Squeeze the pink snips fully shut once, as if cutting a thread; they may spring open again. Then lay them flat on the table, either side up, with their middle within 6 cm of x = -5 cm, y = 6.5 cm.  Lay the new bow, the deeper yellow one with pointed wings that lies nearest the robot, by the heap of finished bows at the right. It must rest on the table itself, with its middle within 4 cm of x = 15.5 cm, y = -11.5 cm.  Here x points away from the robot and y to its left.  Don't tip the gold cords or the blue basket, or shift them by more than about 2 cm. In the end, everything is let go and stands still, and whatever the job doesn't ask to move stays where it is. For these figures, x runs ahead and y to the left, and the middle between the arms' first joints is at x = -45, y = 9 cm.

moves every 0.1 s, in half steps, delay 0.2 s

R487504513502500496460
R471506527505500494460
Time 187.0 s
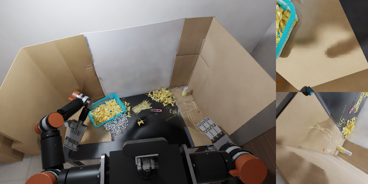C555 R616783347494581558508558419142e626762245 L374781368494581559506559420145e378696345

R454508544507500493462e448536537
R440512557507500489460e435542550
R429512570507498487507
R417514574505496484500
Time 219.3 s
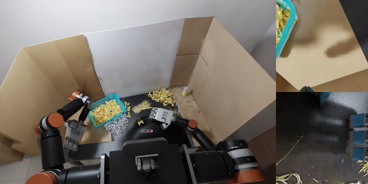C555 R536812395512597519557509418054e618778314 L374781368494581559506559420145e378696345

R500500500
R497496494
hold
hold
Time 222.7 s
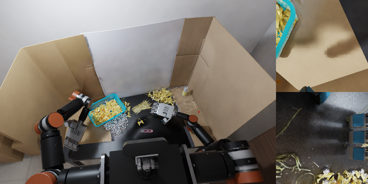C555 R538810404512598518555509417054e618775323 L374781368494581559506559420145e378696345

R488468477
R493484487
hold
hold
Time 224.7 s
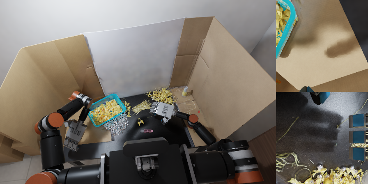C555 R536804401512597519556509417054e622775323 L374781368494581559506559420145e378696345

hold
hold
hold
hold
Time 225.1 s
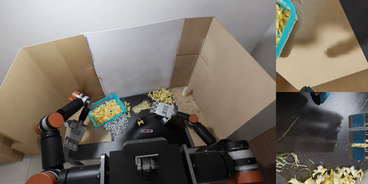C555 R536804401512597519556509417054e622775323 L374781368494581559506559420145e378696345

hold
hold
hold
hold
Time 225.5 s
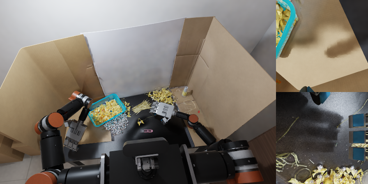C555 R536804401512597519556509417054e622775323 L374781368494581559506559420145e378696345

hold
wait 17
R484504498e486500501
R442512496494496501500e453496514
R391514486487488505500e415486528
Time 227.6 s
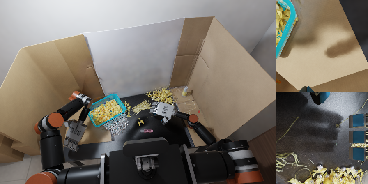C555 R535804401512597519556509417054e618774324 L374781368494581559506559420145e378696345

R354504470487482505500e394476534
R342492455487478505500e390466534
R360484449489476505500e405462529
R413482464494484503500e442474517
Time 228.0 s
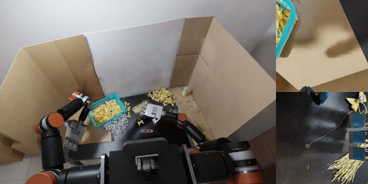C555 R507807395508599511565503424054e602771329 L374781368494581559506559420145e378696345

R467490485e477490506
R494496497
hold
hold
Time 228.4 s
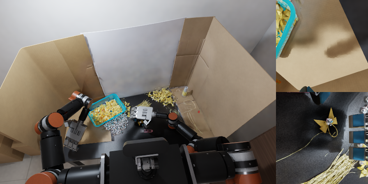C555 R496805390506599508571502429054e592767332 L374781368494581559506559420145e378696345

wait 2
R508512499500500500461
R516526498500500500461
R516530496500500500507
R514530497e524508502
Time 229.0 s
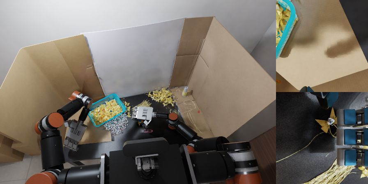C555 R497807390506599509571502429014e593767332 L374781368494581559506559420145e378696345

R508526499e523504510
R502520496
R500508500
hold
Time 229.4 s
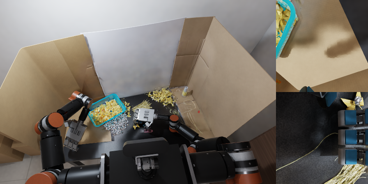C555 R499812389506599509571502429015e596768331 L374781368494581559506559420145e378696345

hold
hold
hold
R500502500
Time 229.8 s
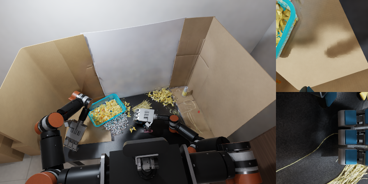C555 R499813390506599509571502429015e596768331 L374781368494581559506559420145e378696345

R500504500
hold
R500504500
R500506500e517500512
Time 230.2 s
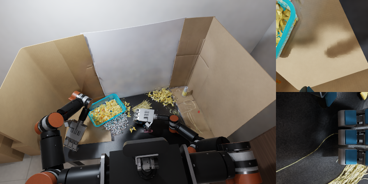C555 R499813390506599509571502429015e596768332 L374781368494581559506559420145e378696345

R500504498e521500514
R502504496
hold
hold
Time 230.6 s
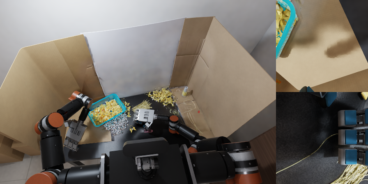C555 R499814389506599509571502429015e598768333 L374781368494581559506559420145e378696345

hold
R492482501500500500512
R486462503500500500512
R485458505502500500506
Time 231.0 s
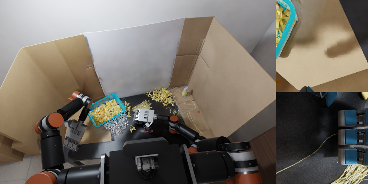C555 R498812389506599508571502429020e598768334 L374781368494581559506559420145e378696345

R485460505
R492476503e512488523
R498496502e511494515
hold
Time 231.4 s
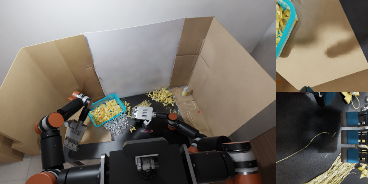C555 R496804390506599509570502429025e599766337 L374781368494581559506559420145e378696345

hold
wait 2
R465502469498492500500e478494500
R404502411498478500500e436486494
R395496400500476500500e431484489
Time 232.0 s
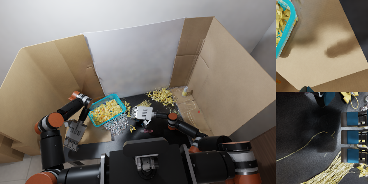C555 R493805387506599509572502431026e598765338 L374781368494581559506559420145e378696345

R448492451500488500500e464492495
R491498491
hold
hold
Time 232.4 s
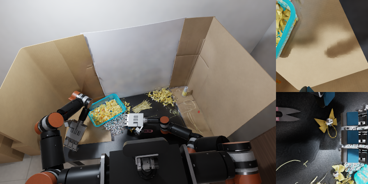C555 R480804375505599509579501439026e590763337 L374781368494581559506559420145e378696345

hold
R508512499500500500490
R518524500500500500490
R516530500
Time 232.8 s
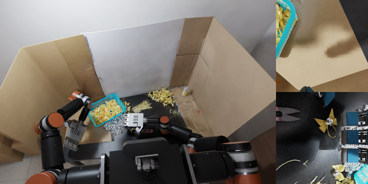C555 R480805375505599510579502439019e590764336 L374781368494581559506559420145e378696345

R512532499
R506524499
R502516498e507500507
R500506498e509498509
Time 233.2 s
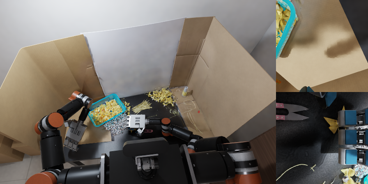C555 R483812375505599510579501439016e591765334 L374781368494581559506559420145e378696345

R502504498
hold
hold
R515502513500504500500
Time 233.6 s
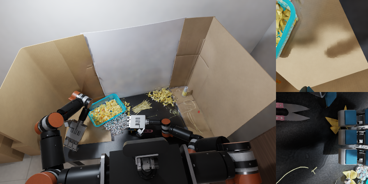C555 R483812375505599509579502439015e592766335 L374781368494581559506559420145e378696345

R528502525502508500500
R543504532502510500500
R557506538500512500500
R567506531500514500500
R575506519502514498500e575520491
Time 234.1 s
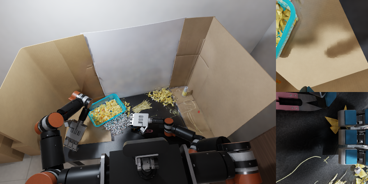C555 R491812381505599509575502434015e599768334 L374781368494581559506559420145e378696345

R575506511502512498500e577518489
R576506507502512498500
R575504515500514498500
R574502521500514500500
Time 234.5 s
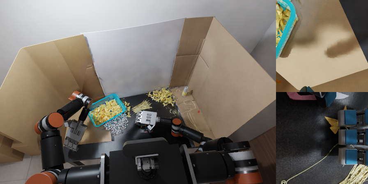C555 R507812385506599510567503426016e613772331 L374781368494581559506559420145e378696345

R574502527502514500500
R570504529502514498500
R570502529500514498500
R570502529500514500500
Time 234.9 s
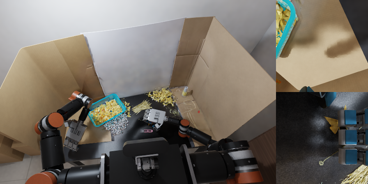C555 R523812390508599510559504419016e624774327 L374781368494581559506559420145e378696345

R569502535502514500500
R565500536502512500500
R556498547500514498500
R545498557500514498500
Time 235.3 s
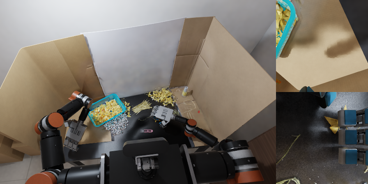C555 R537812398508599510551505414016e630774324 L374781368494581559506559420145e378696345

R526498565502510500500
R509498571502510500500
R493498572500506500500
R484498567
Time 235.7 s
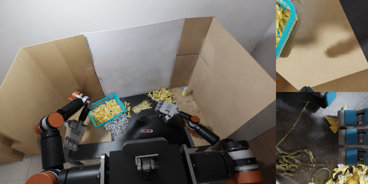C555 R544812411510599510543505410016e628772328 L374781368494581559506559420145e378696345

R483498555502502500500
R484498541
R490478521
R493456507
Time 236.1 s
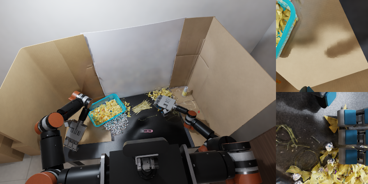C555 R541813423511599510542505409015e621768336 L374781368494581559506559420145e378696345

R489456509
R481460514
R487478509
R498494502
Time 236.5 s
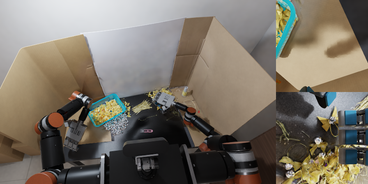C555 R538804425510599510541505409016e622765340 L374781368494581559506559420145e378696345

hold
hold
hold
R485490489504494500540
R470476477508488503540
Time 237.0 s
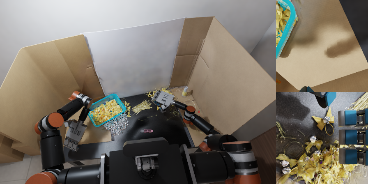C555 R537803426510599510542505409016e622765341 L374781368494581559506559420145e378696345

R453462461511480507540
R442454452515476509540
R451462461511482507530
R465472471508486505513
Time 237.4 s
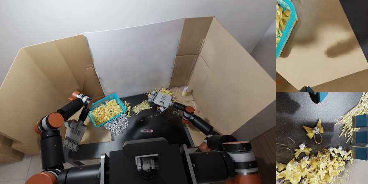C555 R528795418504598520553515417084e621765340 L374781368494581559506559420145e378696345

R481486484504492502500
R496496498
hold
hold
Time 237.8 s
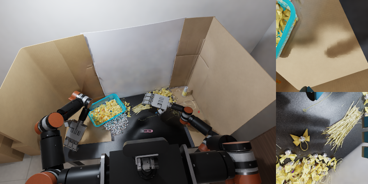C555 R523792414501597523558519421096e620766340 L374781368494581559506559420145e378696345

hold
hold
hold
hold
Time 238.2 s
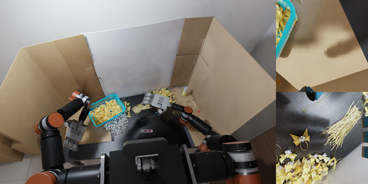C555 R523792414501597523558519421096e620766340 L374781368494581559506559420145e378696345

hold
hold
hold
hold
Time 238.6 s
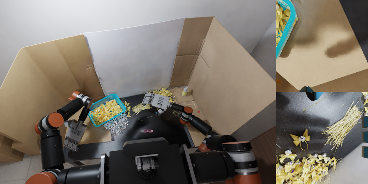C555 R523792414501597523558519421096e620766340 L374781368494581559506559420145e378696345

hold
hold
hold
hold
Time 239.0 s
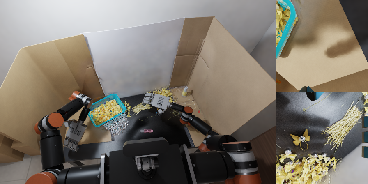C555 R523792414501597523558519421096e620765340 L374781368494581559506559420145e378696345

done
